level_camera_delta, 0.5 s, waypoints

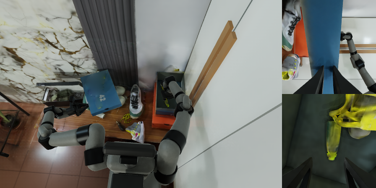R 213 1146 610, -2 100 -1, 95 2 32, 47. L -364 1078 516, 93 -1 38, -1 -100 0, 13. Camera 1346, 1 87 49, 100 -1 0

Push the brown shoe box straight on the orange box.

R475459455485490492501 L500500500500500500487
